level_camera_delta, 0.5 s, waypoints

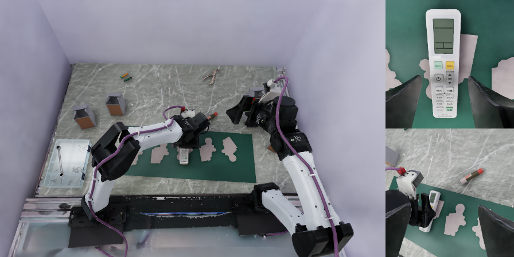R 208 683 454, -43 41 81, 87 41 25, 88. L 21 911 426, 0 91 42, 100 0 0, 62. Camera 952, 5 87 49, 100 -6 0

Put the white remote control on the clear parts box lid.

R500499500500500501500 L500514500501500499499
